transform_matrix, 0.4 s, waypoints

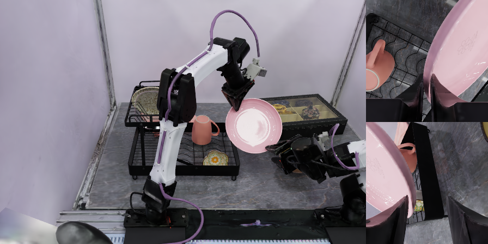R 184 -92 129, 93 22 -29, -16 -46 -87, 48. L 312 26 240, 20 -44 -88, -89 -46 2, 6. Camera -625 226 790, 83 -1 -55, 0 -100 0
right matrix: 0.325 -0.163 0.932 0.184 -0.858 -0.464 0.218 -0.092 0.397 -0.871 -0.290 0.129; gripper: 0.048
left matrix: 0.414 -0.887 0.204 0.312 -0.773 -0.461 -0.436 0.026 0.481 0.023 -0.876 0.240; gripper: 0.006

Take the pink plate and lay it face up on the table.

right matrix: 0.354 -0.124 0.927 0.200 -0.867 -0.415 0.275 -0.073 0.351 -0.901 -0.255 0.137; gripper: 0.044
left matrix: 0.413 -0.887 0.206 0.312 -0.772 -0.461 -0.438 0.026 0.483 0.022 -0.875 0.241; gripper: 0.000
